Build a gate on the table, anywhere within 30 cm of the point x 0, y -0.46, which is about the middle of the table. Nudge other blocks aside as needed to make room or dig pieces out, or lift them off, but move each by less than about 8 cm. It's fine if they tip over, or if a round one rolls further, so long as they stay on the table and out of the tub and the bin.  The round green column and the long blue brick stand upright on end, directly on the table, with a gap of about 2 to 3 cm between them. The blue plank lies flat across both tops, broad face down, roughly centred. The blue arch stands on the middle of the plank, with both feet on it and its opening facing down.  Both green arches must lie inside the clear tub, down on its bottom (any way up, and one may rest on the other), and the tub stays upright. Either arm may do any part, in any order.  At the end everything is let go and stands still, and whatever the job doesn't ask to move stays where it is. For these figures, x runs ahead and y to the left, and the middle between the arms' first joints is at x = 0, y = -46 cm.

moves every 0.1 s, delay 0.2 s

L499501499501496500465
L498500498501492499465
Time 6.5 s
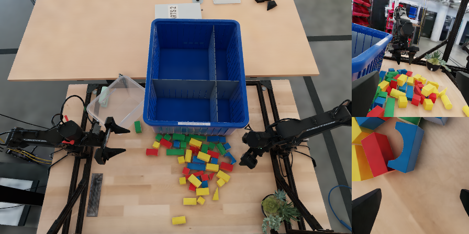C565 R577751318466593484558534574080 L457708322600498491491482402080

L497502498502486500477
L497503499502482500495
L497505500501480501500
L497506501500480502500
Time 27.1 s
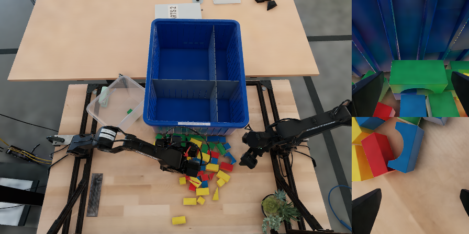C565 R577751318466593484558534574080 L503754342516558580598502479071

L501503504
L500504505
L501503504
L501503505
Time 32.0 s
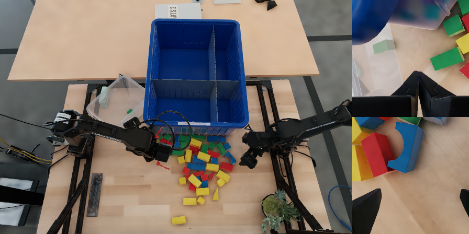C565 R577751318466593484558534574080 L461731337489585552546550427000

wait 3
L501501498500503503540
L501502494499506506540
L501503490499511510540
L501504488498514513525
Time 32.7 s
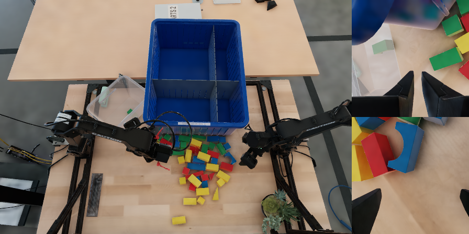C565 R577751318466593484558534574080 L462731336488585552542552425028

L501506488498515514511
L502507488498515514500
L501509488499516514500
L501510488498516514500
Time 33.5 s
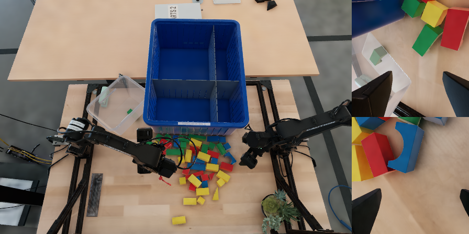C565 R577751318466593484558534574080 L462736329479582553491553416053

L502513497497515515500
L502513499497514515500
L502512500497514515500
L503512502497514515500
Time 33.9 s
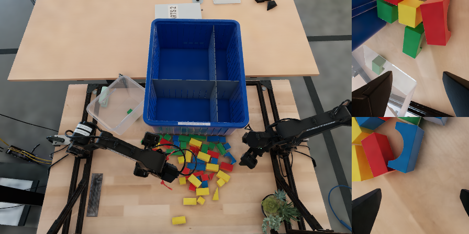C565 R577751318466593484558534574080 L463742328472579555460543419053

L503512504497514516500
L503512506496513516500
L503510508496513515500
L503509510496513514500
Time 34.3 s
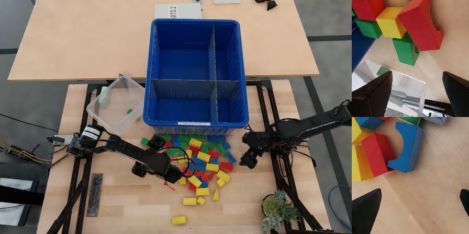C565 R577751318466593484558534574080 L464746330466575557438528427053

L502506507497508509500
L502504505498506507500
L502504506498506507500
L502505506498506507500
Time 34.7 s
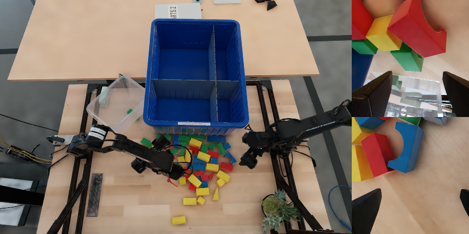C565 R577751318466593484558534574080 L465749333463573557427515434053

L502504505498506505500
L502502504499504503500
L501502503499504504500
L501503504499503504500
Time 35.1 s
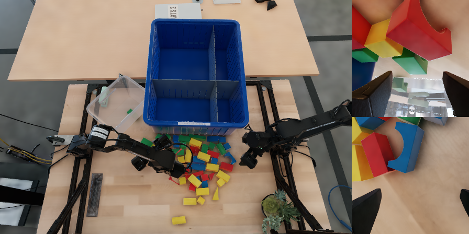C565 R577751318466593484558534574080 L466751335462572558420506440053

L501503504499503504500
L501502503499503503500
hold
hold
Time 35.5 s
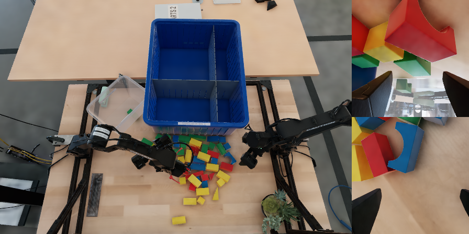C565 R577751318466593484558534574080 L467752337460570559418501443053

hold
hold
L497504504
L495508508
L496507507
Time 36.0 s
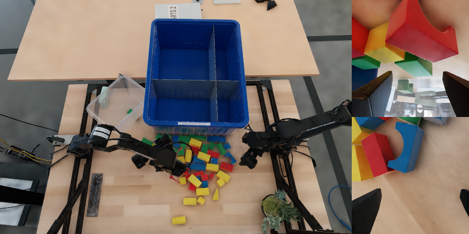C565 R577751318466593484558534574080 L466752337460570559417501444053

L498505505
L498506505
L497506505
L498504503
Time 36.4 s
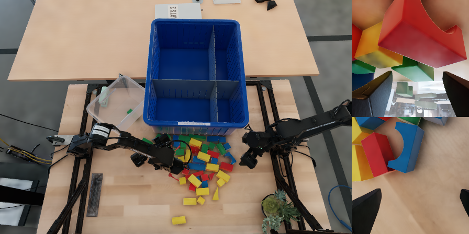C565 R577751318466593484558534574080 L465755340460570559417501444053

L499503503
L499503503
L498503503
L498503503
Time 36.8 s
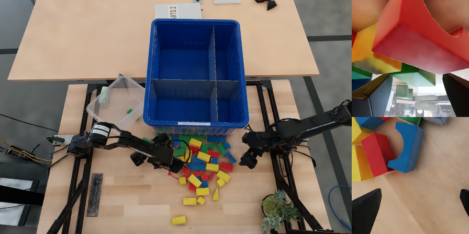C565 R577751318466593484558534574080 L464757341460570559417501444053

L499504503
L500503502
hold
hold
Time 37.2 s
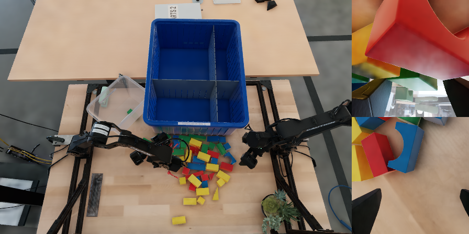C565 R577751318466593484558534574080 L463758342460570559417501444053

hold
hold
L500500500500499500460
L500500500500499500460
L500500500500500499460
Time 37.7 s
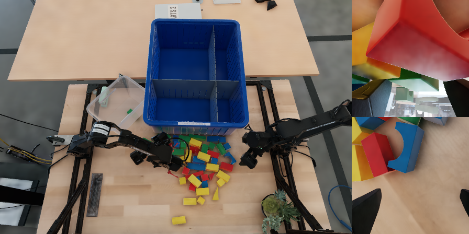C565 R577751318466593484558534574080 L463758342460570559417501444041

L500500500500500500473
L499500500500500500473
L500500500500500500473
L500493499
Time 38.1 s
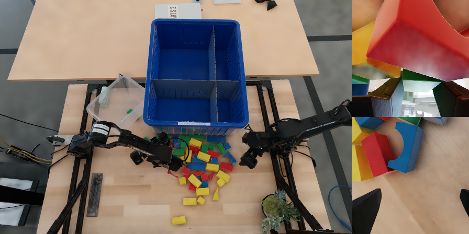C565 R577751318466593484558534574080 L463758342460570559417501444028

L501486498
L501481498
L501479498
L501480498
